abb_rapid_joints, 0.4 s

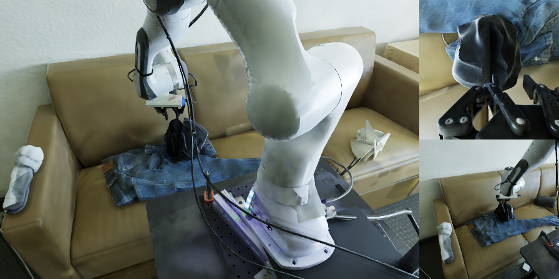R joints 27 52 -12 -106 8 163 33, 621 135 250, 12 -9 -99, 39 92 -3, 45. Camera -319 281 918, 72 -24 -65, -32 -95 0
MoveAbsJ [26.9,52.4,-12.3,-106.2,8.3,163.4,33.0], vmax, fine, tool0;
g_MoveTo 44.6;

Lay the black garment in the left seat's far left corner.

MoveAbsJ [24.2,53.7,-9.8,-105.8,9.1,165.9,31.3], vmax, fine, tool0;
